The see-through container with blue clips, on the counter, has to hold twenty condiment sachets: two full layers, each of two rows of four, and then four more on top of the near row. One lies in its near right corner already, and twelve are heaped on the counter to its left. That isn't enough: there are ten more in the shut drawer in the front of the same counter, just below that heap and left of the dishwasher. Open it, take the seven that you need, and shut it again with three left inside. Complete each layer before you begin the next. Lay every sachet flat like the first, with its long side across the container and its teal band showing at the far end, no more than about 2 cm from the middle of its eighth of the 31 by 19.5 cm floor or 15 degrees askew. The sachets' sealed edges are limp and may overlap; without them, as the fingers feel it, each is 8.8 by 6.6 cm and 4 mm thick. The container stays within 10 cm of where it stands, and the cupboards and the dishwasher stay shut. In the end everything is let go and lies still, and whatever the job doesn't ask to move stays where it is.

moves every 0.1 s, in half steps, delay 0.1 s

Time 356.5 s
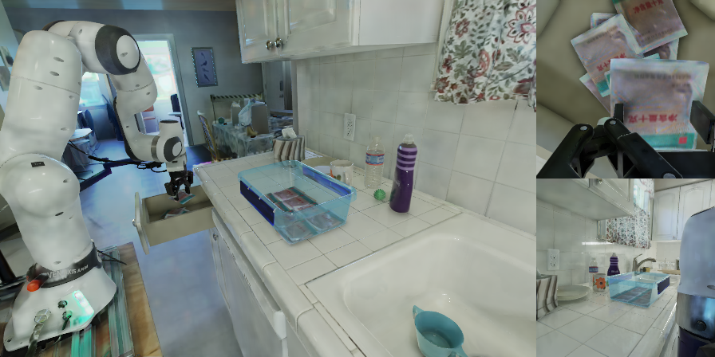C523 R396622512490599513549493587064e396479420

R545356449490480492490
R544358450490480492490
R532384458491484494490
R521406466493488497490
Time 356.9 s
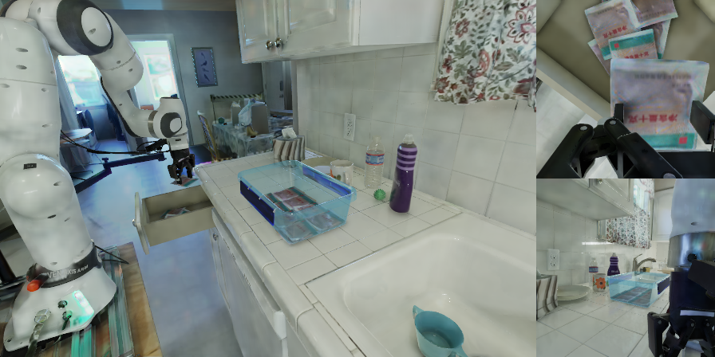C523 R404602508494599509538494592064e389470408

R506440477494492499490
R499466484497496502490
R492482488
R492488488
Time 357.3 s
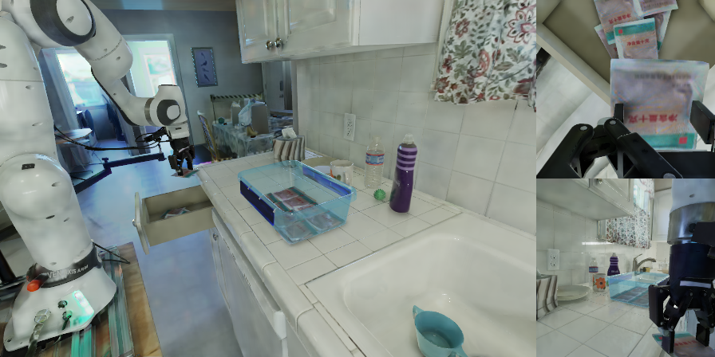C523 R406594505496600507534494594064e385467402

R493490490
R493490490
R494488492
R497488495
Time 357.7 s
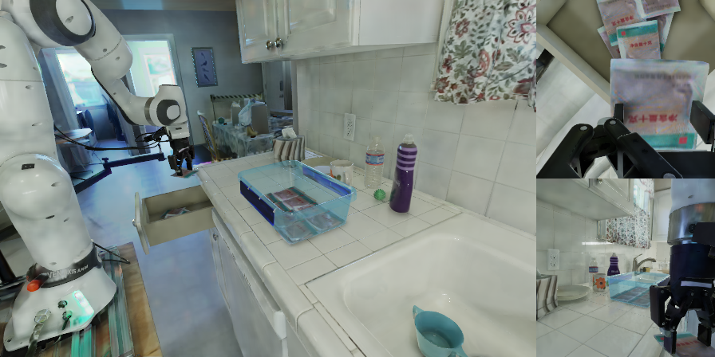C523 R406594505494600506534496594064e385467402

R498490497
R499494498
hold
hold
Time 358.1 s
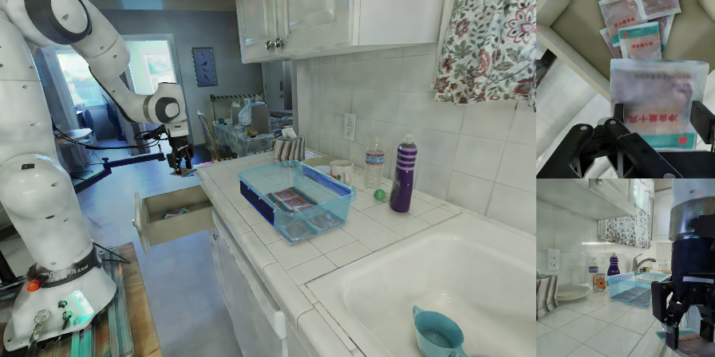C523 R405592504494600506534496594064e384467401

R500504500
R500504500
R500504500
R500504500
R500504500
R500504500
R500504500
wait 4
R518496502499498498490
R534488501499494498490
R562478501498490497490
R583468501495488496490
R596460502494486495490
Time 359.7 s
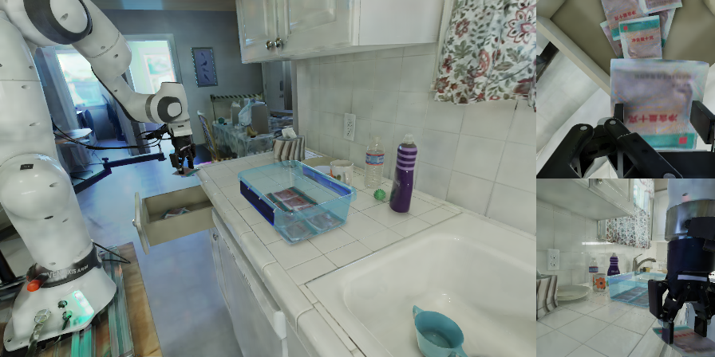C523 R410592503494600506532496595064e384467401

R576468504495488496490
R574470505494486495490
R577470503494484495490
R590468503493484493490
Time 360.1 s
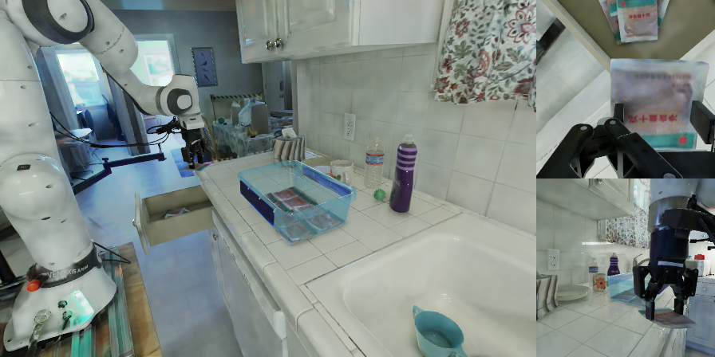C523 R421587503495600504526497596064e386467400

R578472504494486495490
R582472502494486495490
R585472500492484496490
R595470497491484494490
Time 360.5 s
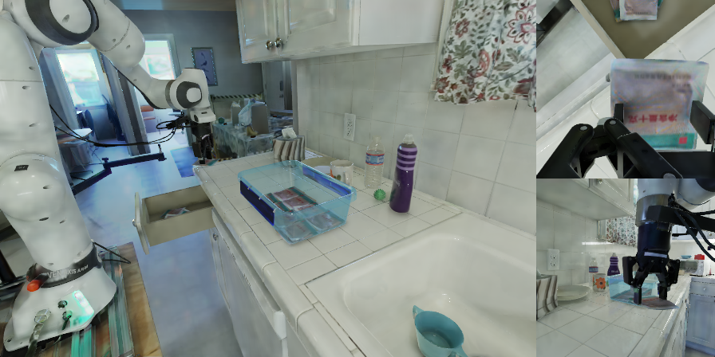C523 R432582502496600503520498598064e389467400

R582474499494486495490
R585476492494486495490
R585478482491484494490
R594474474491484494490
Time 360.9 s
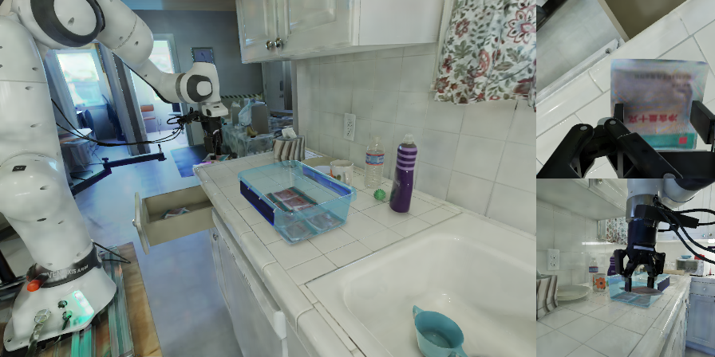C523 R443578501497600501513499599064e392468401

R578478480492488496490
R578480473492486496490
R579484463491484494490
R585484454491484494490
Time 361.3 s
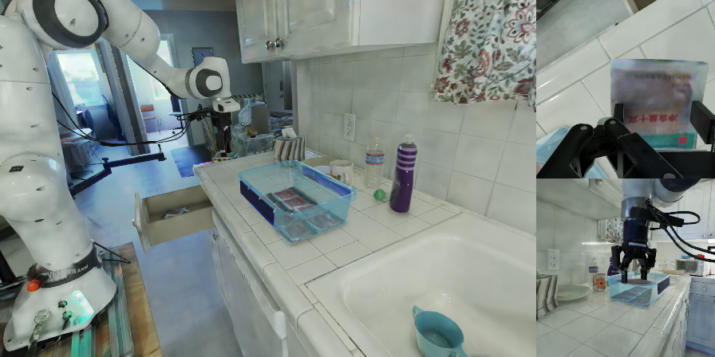C523 R454575496498600499507501600064e395469400

R572486460491488494490
R569488452491486494490
R568490443491484494490
R571490434491484494490
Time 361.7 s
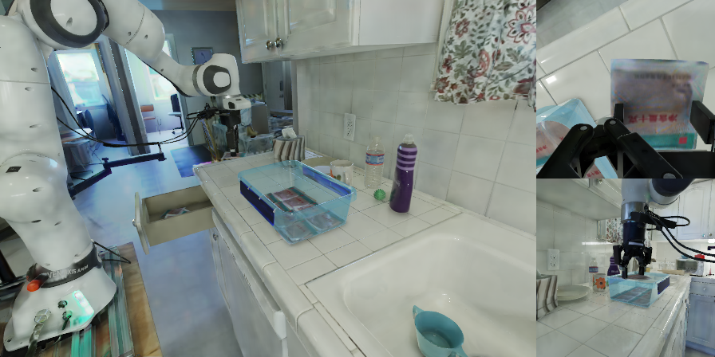C523 R463574489499600497500503600064e396469399

R559490442491488494490
R557488434491486494490
R555488428490484492490
R557486417490484492490
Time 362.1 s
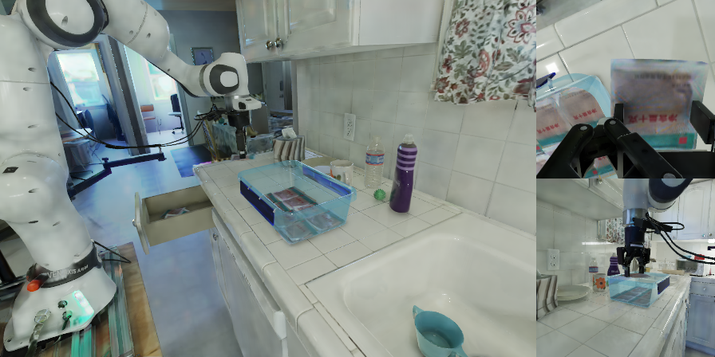C523 R472574481500600495494505600064e398469398

R546488427490488492490
R546488422490486492490
R545490418490484492490
R549490410490484492490
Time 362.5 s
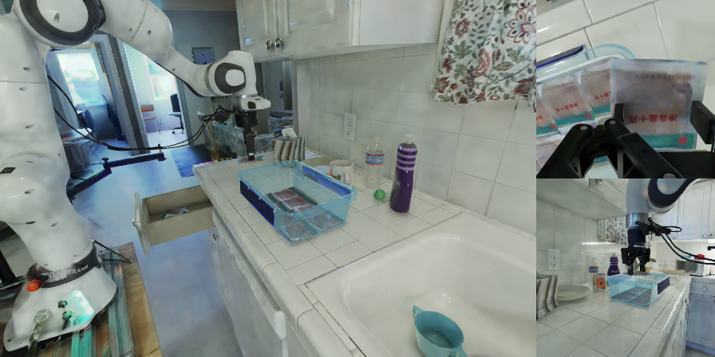C523 R480574472502600493488507599064e398468396

R541490423491488494490
R543490422491486494490
R546490419490484492490
R551490411490484492490
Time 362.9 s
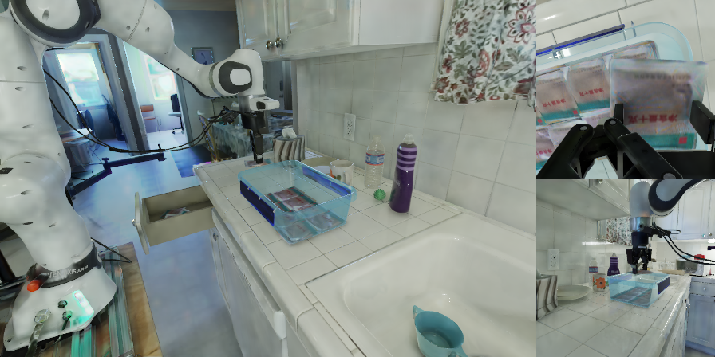C523 R486574462502600491481509598064e398468394

R543490424492486491490
R544490423492486491490
R546490422492484491490
R554490416492484491490
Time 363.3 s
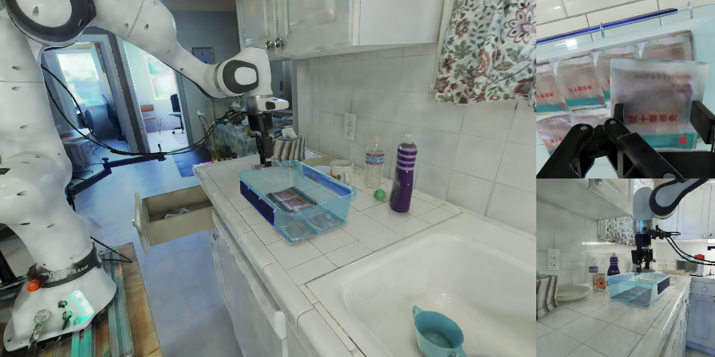C523 R493573451504599488475512596064e399468392

R546490429493486493490
R548492428493486493490
R551492426492484491490
R559492420492482491490
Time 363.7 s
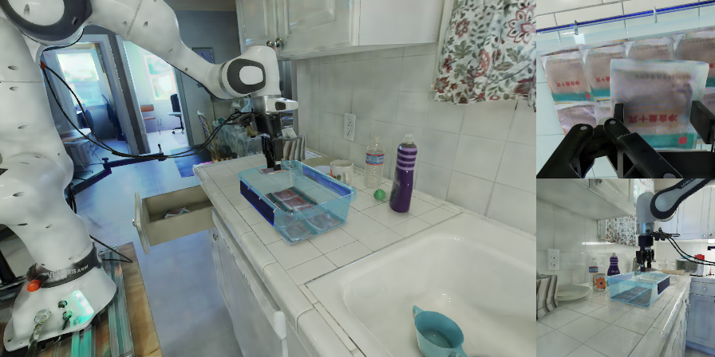C523 R499573441505599486469514594064e399468390

R549492434492486491490
R550498431490486492490
R553504429490484492490
R559510423490482492490
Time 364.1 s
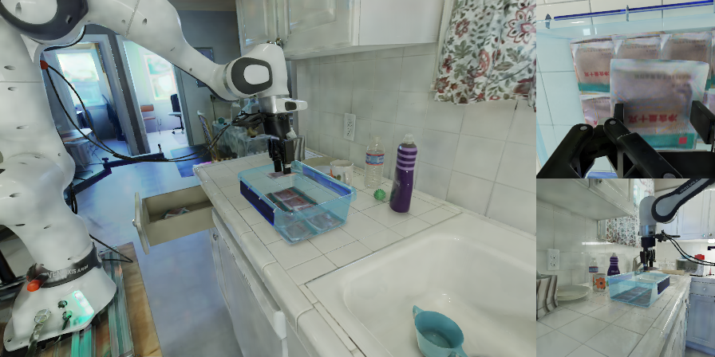C523 R506573430507599484464517592064e401468388

R550512436491486494490
R541536443494490495490
R531556450494492495490
R528572449494494495490
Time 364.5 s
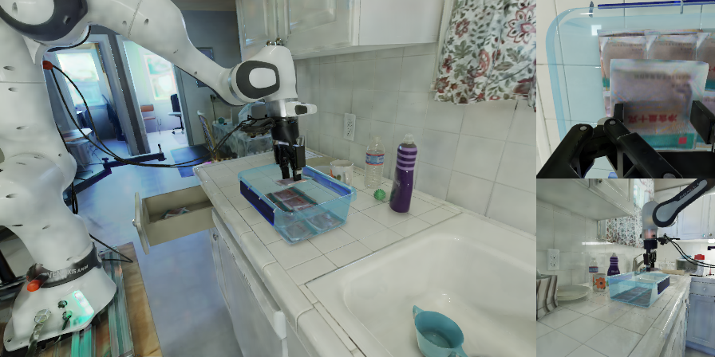C523 R511575421508598483459519589065e403468387

R520560459494494495490
R515566465497496495490
R510568469495496493490
R507570471495496493490
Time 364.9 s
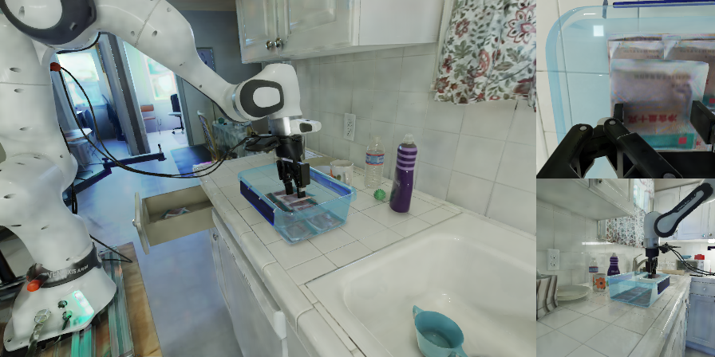C523 R513586415508598482458519589065e407470387

R505566472495496493490
R506546481497498495490
R509536484497498495490
R513528486495498493490
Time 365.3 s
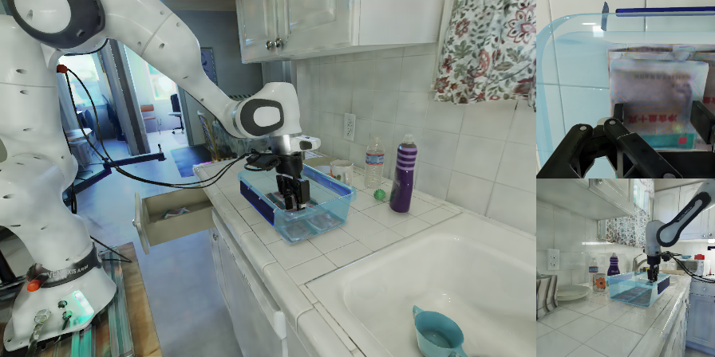C523 R512596412508598482457519588065e410472387

R513528486495498493490
R511526488495498493490
R511524488495498493490
R511522488495500493490
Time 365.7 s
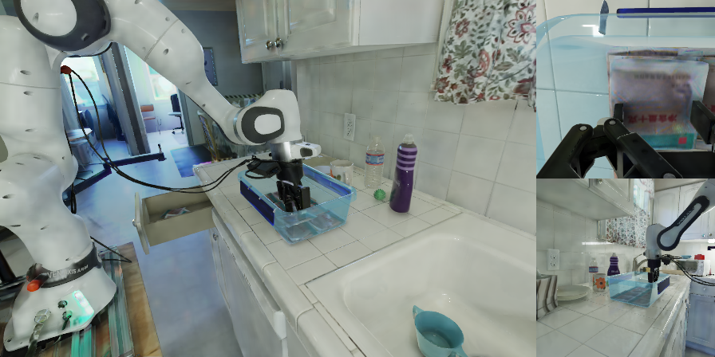C523 R512600411508598482457519588065e412473388

R511520488497500492490
R512518489497500492490
R510516490495500493490
R510510490495500493490
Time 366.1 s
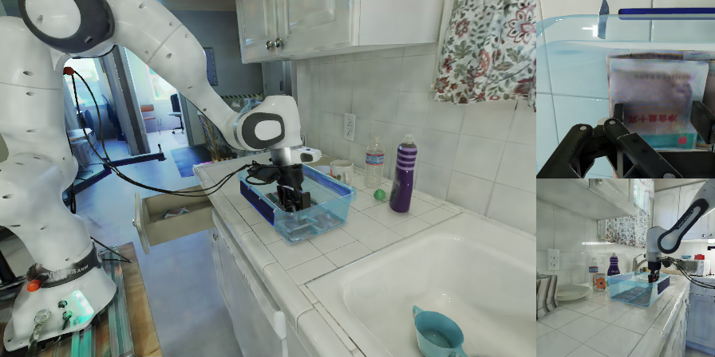C523 R512603410508598482456519588065e413474388

R510506493495500493490e505502494
R510502493495500493490
R509500496498500494490
R509500499498500494490
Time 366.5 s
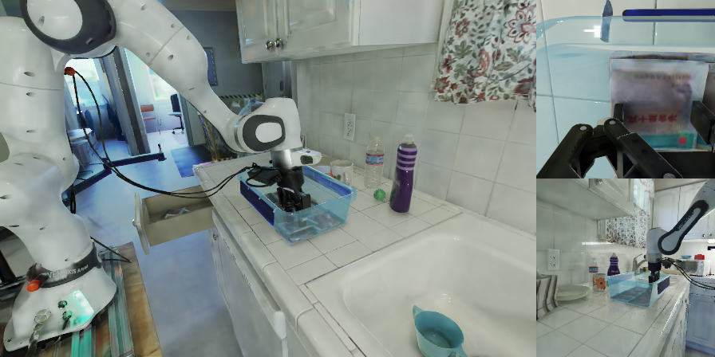C523 R512604409508598482456520588065e414474388

R509500499498500494490
R506500501
hold
hold
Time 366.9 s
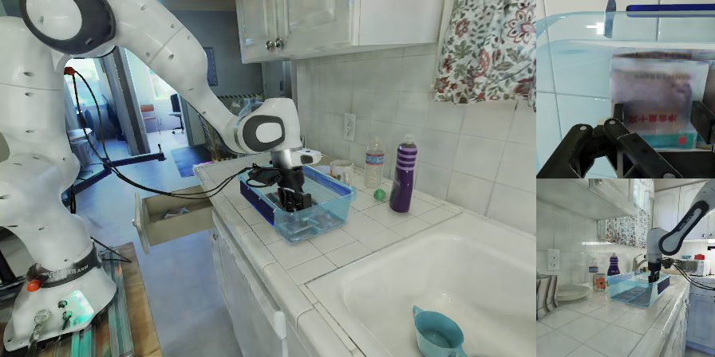C523 R513604409510598481457522588065e414474387

hold
hold
hold
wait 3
R500500500500500500514
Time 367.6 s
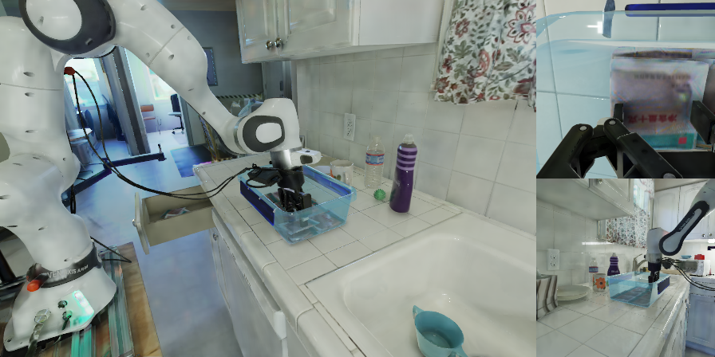C523 R513604409511598481457522588065e414474387

R500500500500500500507
R500500500500500500507
hold
hold
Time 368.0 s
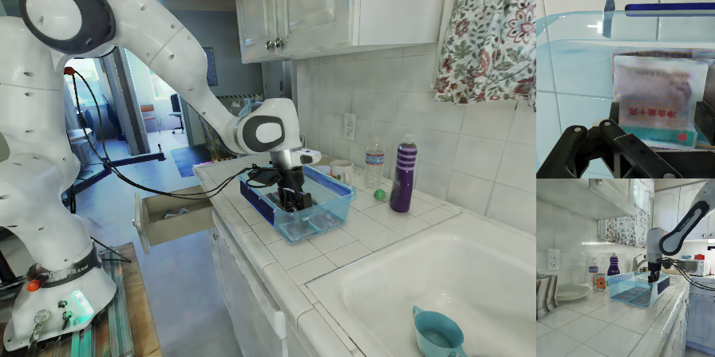C523 R513604409511598481457522588071e414474387

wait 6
R499484503
R498466508
R502422520
R503380529
R500348542
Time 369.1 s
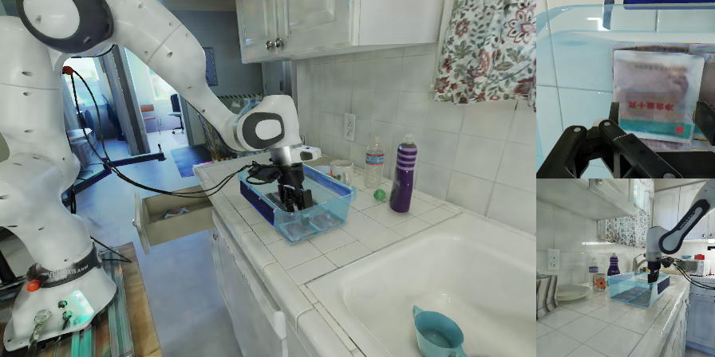C523 R514600411512597481457523587071e412473387

R495334552
R478366566502502506516
R463402577503504508516
R450434583504504509514
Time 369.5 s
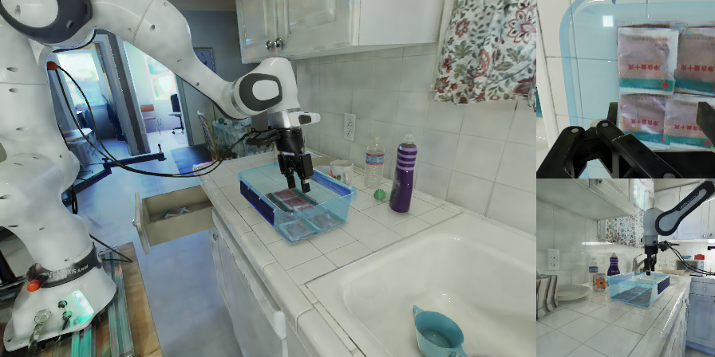C523 R515578418514597480458524588079e405469387

R458464563506506508500
R454480563506508508500
R449488567507510510500
R440490578507510510500
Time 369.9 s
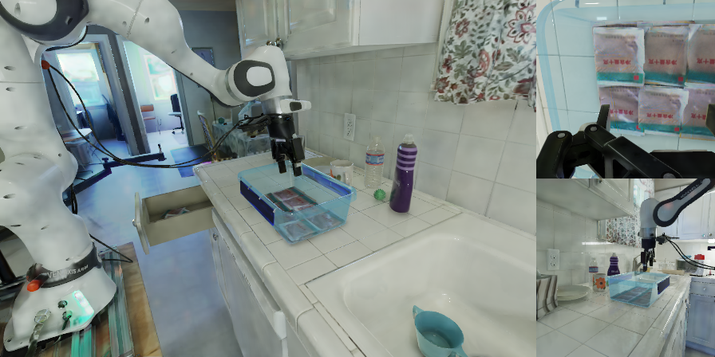C523 R510573427513597481460523589088e401468388

R446490566506508508500
R443488569506510508500
R440488571506510508500
R433488578507512510500
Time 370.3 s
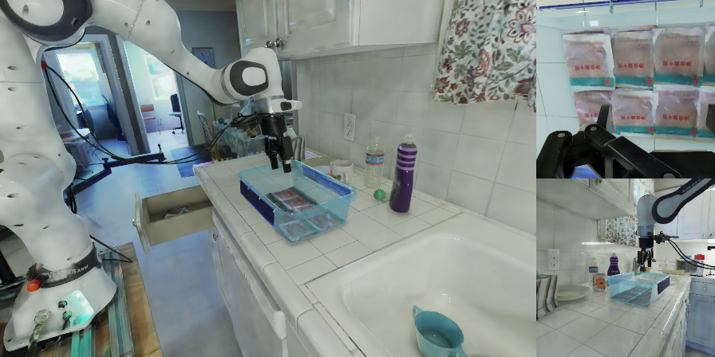C523 R504574437511598482463520590088e400468390

R441488565506510508500
R442486567506510508500
R439486569506510508500
R434488577507510510500
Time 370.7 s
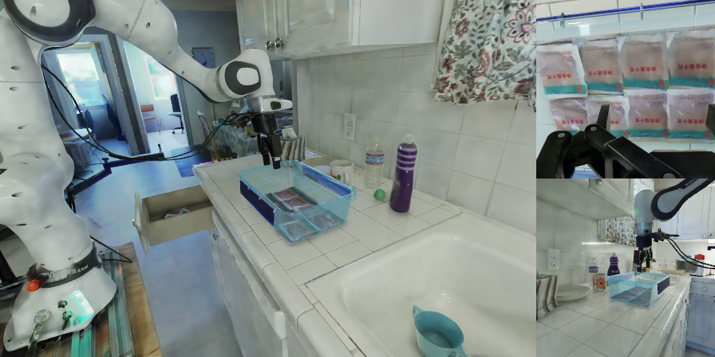C523 R497574448509598484466518592088e399468391

R442488564504510509500
R442486567504510509500
R441488570505510511500
R436488580505510511500
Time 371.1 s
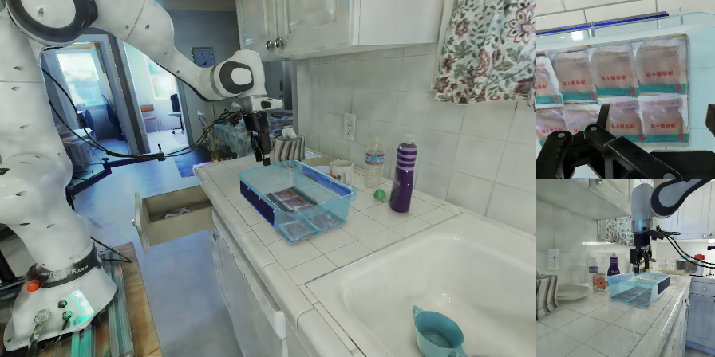C523 R489574457507599485470516594088e398468393

R447490568505510511500
R445492572505510511500
R445496575505510511500
R439498584505510511500
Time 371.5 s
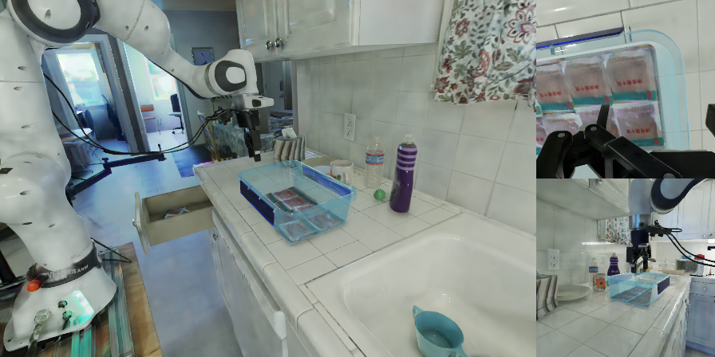C523 R482573467506599487473514595088e397468395

R448498572504508512500
R446498574504510512500
R444498578504510512500
R439498584504512512500
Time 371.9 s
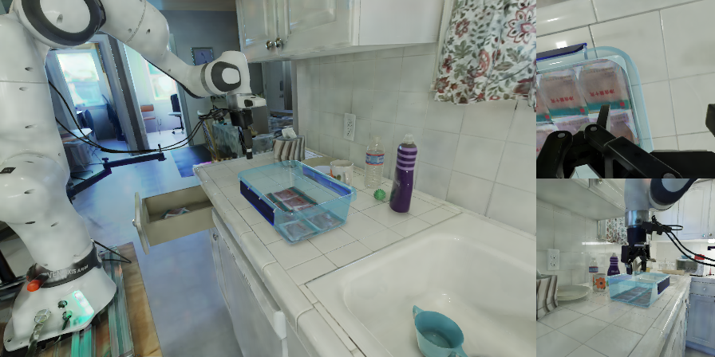C523 R475573476504599489477512597088e397469397

R447496571504510512500
R440500568504510512500
R435502567504510512500
R426504573504510512500
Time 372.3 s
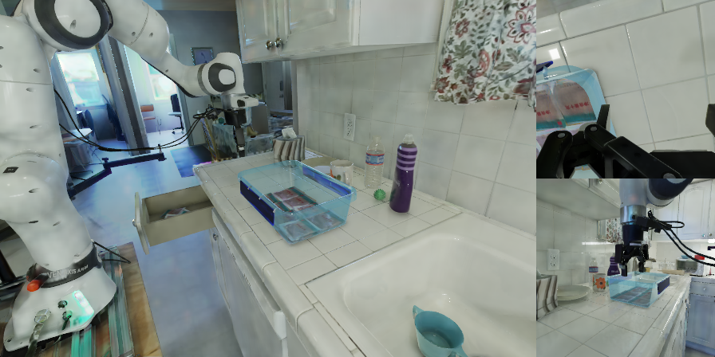C523 R468574486503600491481509598088e398470400

R436504562504508512500
R431508558504508512500
R425512554504510512500
R415516556504512512500
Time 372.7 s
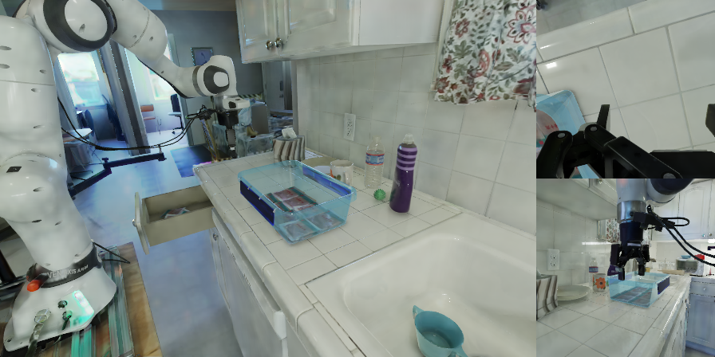C523 R459575494501600492484508598088e398470402

R428512547504510512500
R422518542505508511500
R417522535505510511500
R408528532505510511500
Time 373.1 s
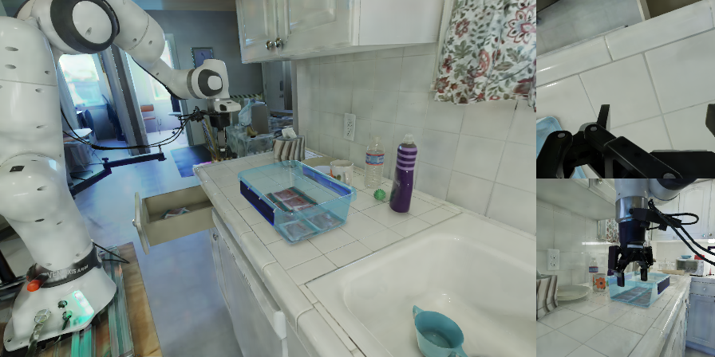C523 R449577500498600493488507599088e397471404

R419524524504508509500
R416526519504508509500
R413528514506510508500
R403532511506512508500
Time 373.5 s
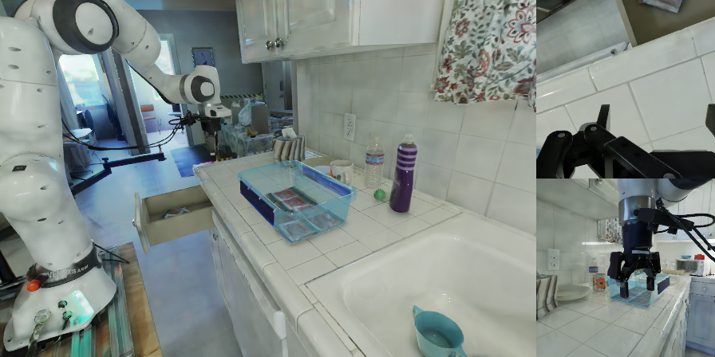C523 R438582504495600494492505600088e396471405

R419524505505510507500
R416520502503510508500
R412518500503510508500
R403522501505512507500
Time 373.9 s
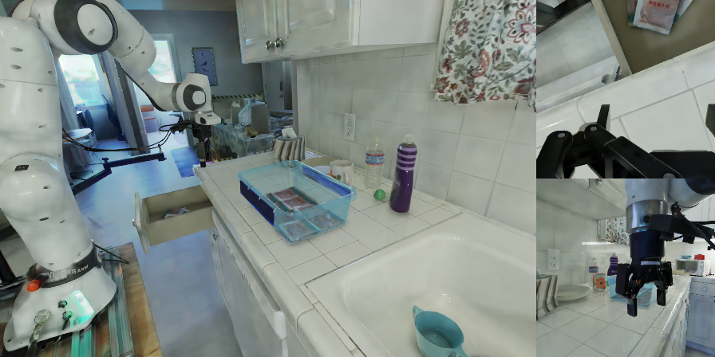C523 R427588506493600496495504600088e394471406

R418516501505510507500
R417520499505510507500
R417524499505512507500
R411530501503512508500
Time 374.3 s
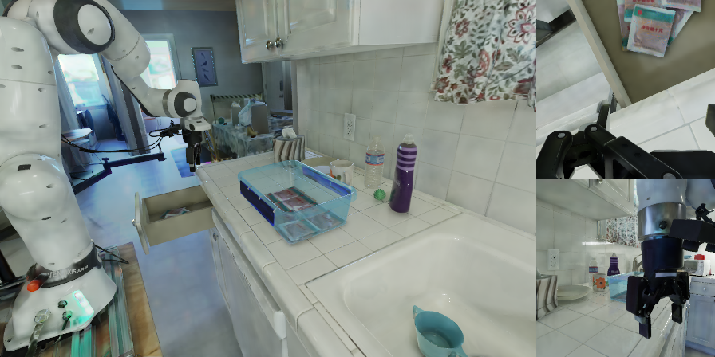C523 R415592507491600498499502600088e392470407

R424524499502510506500
R433538502503510508500
R442552508503512508500
R444570510504512509500
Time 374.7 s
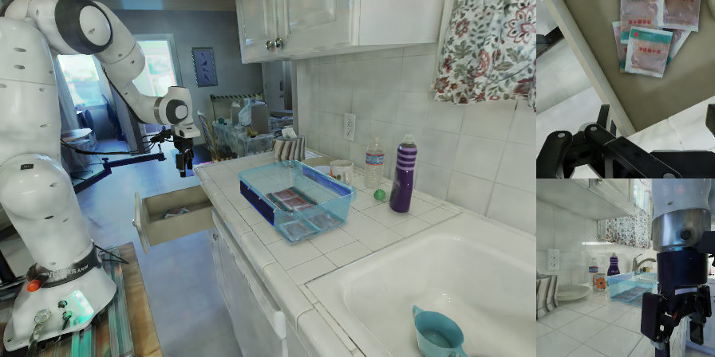C523 R406598507490599500503501600088e391471408

R454562510501510509500
R463570513501510509500
R474578515500510507500
R480588516502510506500
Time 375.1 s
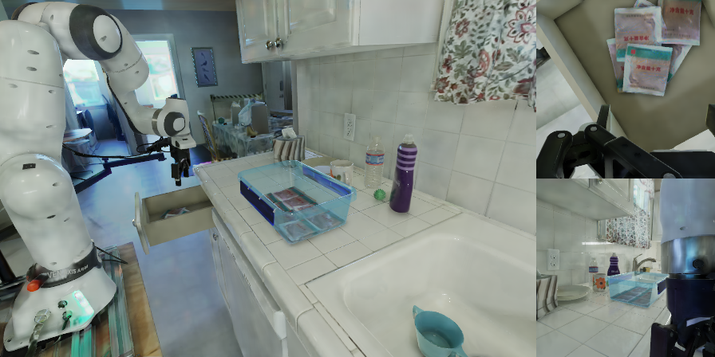C523 R399607509487599502508499600088e393473412

R487576514501508504500
R489582512501508504500
R492584513501510504500
R491592516501510504500
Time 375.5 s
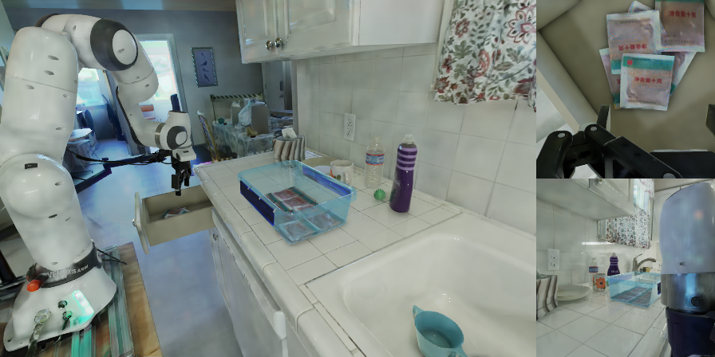C523 R397619510484599504512498599088e398478418

R493576515499508503500
R497582514
R501582516
R506582515
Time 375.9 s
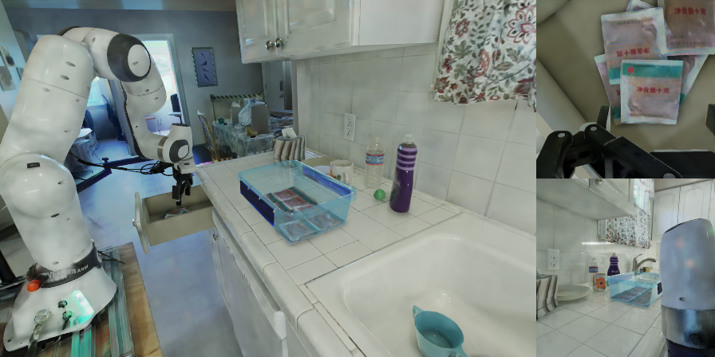C523 R395631510482598505515498599088e402485424

R506578515
R506558515
R505548514
R505540514
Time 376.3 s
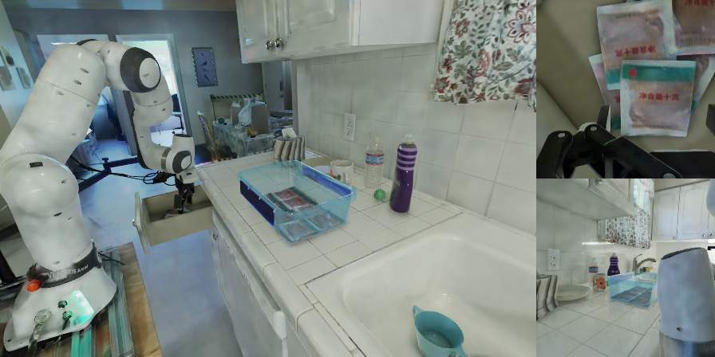C523 R395641510481598505516498599088e404491430

R504538512
R504536512
R504534509
R504530509
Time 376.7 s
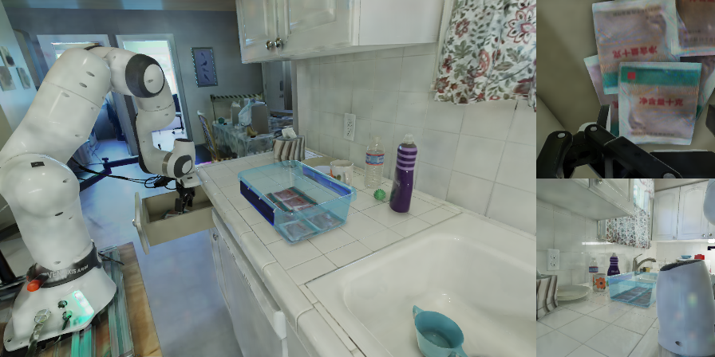C523 R395645511481598505516498599088e405494432

R506528508
R506528508
R506526508
R506520508
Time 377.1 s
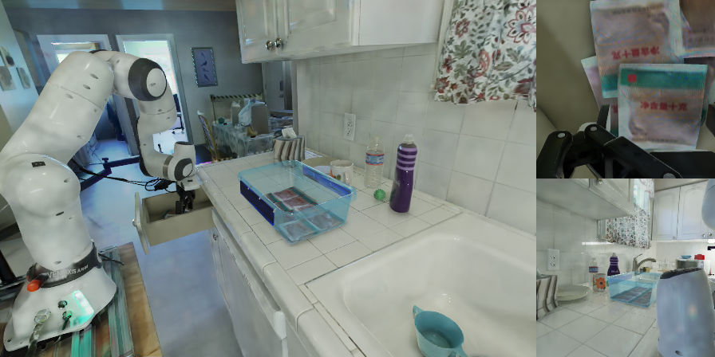C523 R395648511481598505516498599088e405496434

R506516508
R507510507
R507508507
R509508506
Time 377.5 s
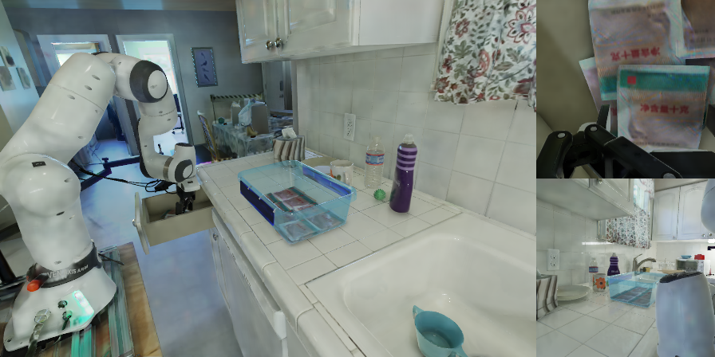C523 R394649511481598505516498599088e406497435

R509508506
R505508504
R502506503
hold
